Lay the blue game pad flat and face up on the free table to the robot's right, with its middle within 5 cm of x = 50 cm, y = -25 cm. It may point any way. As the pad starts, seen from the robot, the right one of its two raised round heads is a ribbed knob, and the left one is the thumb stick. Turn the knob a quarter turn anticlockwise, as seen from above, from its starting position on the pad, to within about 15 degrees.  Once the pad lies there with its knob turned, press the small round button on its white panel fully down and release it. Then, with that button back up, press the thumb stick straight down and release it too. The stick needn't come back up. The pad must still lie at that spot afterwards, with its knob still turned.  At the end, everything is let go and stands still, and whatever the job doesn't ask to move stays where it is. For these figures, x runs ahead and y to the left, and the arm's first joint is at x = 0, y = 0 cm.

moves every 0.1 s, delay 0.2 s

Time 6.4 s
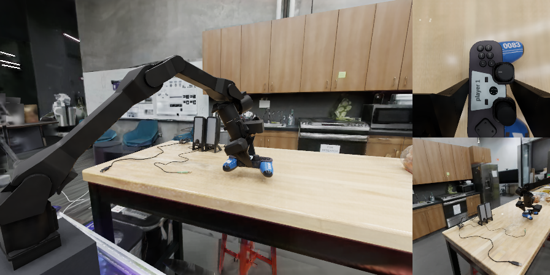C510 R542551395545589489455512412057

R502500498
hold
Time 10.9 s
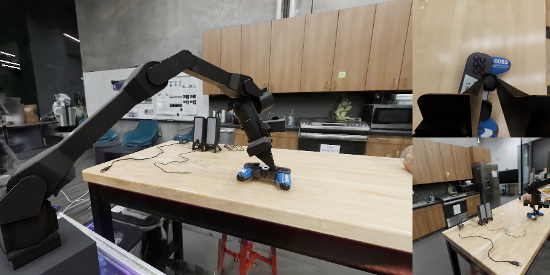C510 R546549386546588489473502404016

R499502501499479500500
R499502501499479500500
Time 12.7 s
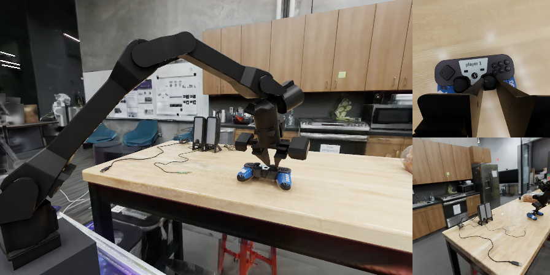C510 R546549386524588541586501449016

R498502500499479500500
R499502500499487500500
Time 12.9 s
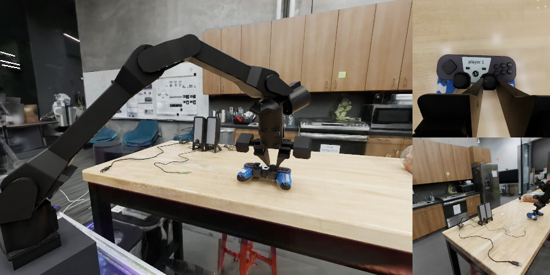C510 R546549386518588544592501462016

R499501500500496500500
hold
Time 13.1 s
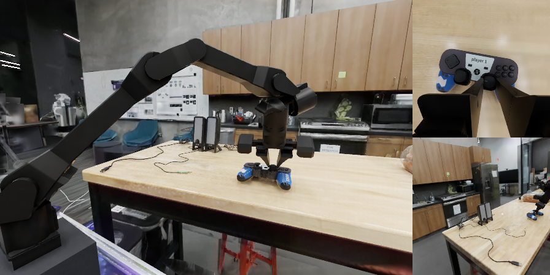C510 R546549386512588546596500473016

R499502500
hold
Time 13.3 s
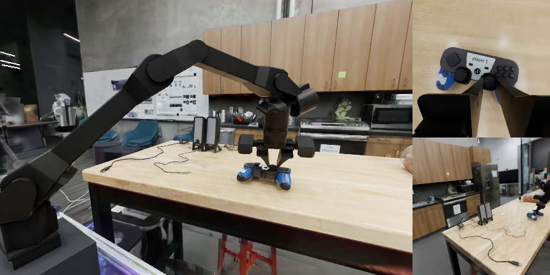C510 R546549386513588546596501472016

hold
R500501501500499500514
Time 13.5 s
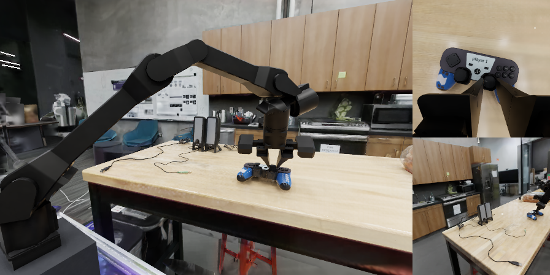C510 R546549386513588546596501472016

R500502500500499500514
R500501500500500500509
hold
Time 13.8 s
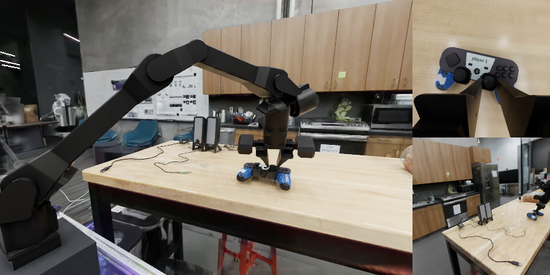C510 R545550386512588546596501473032

R501498501
hold
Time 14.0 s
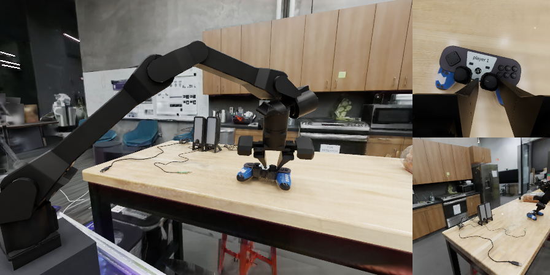C510 R545550386512588546596501473028

hold
R500494500
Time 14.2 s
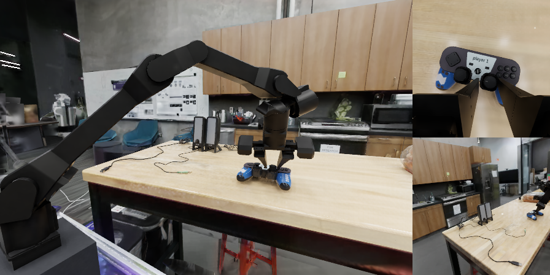C510 R546549386512588546596501473028

R500489502
R500489505498504501500
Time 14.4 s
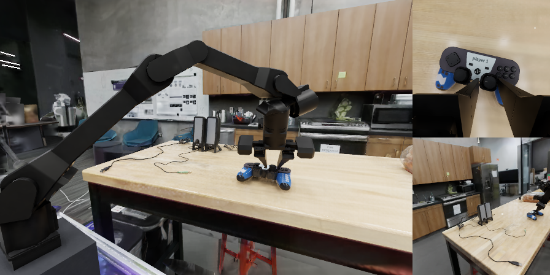C510 R546549386512588546596501473028

R500492507496509502500
R498496509495513503472
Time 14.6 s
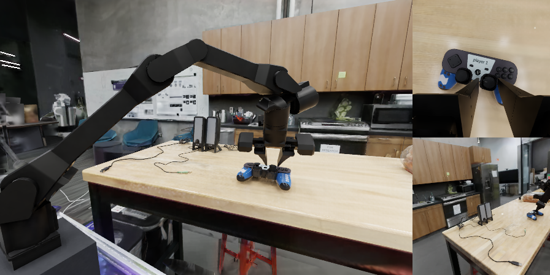C510 R546546387513588545596501472028

R499498508495515502472
R499499506496512502486
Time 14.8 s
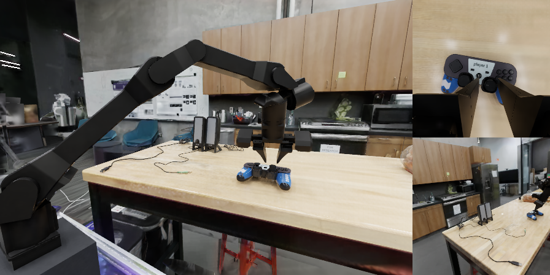C510 R545545388515590540593501463015

R497501505497506501500
R496501504
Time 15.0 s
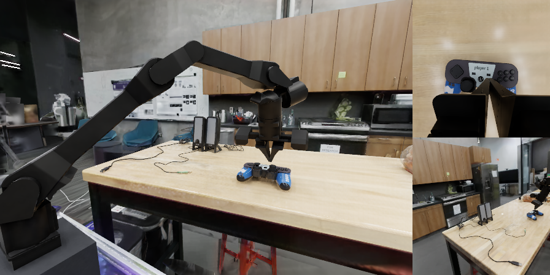C510 R545545390517592536589501454000

R495502504499502500500
R496501503
